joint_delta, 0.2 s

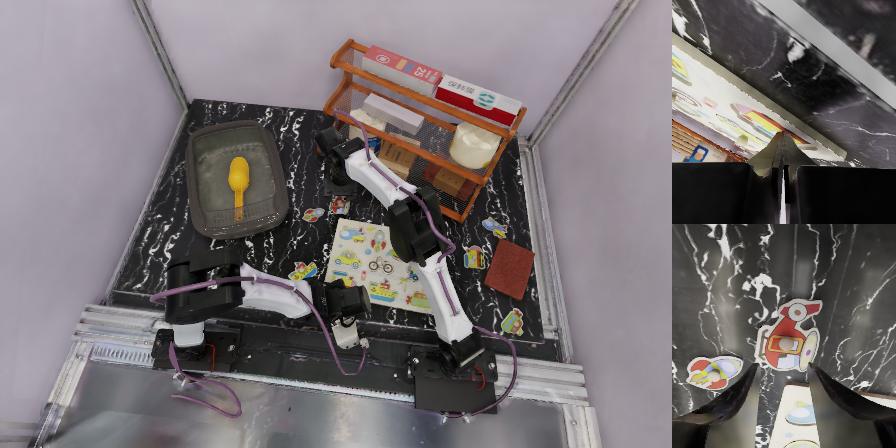R joints 35 141 124 -56 8 29, 431 -11 46, 33 5 -94, 8 -100 -3, 35. L joints -77 107 53 -14 -20 80, 174 -28 15, 43 -26 -87, -36 83 -42, 0. Camera -165 -34 975, 48 3 -88, 6 -100 1

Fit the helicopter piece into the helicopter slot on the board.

R503506504506550548501 L501509479490535488500
